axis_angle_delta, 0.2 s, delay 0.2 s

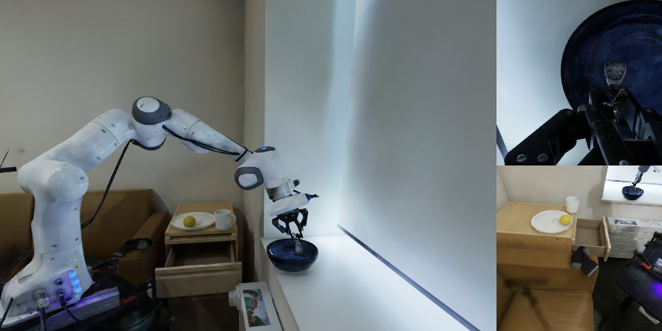R 589 -464 358, 28 -23 -93, -50 79 -35, 30. Camera -199 -850 737, 78 61 -14, 61 -79 0

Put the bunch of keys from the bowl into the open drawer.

position: 0.0 8.7 2.4; rotation: 0.78 -0.11 -0.62 1.8; gripper: 0.0
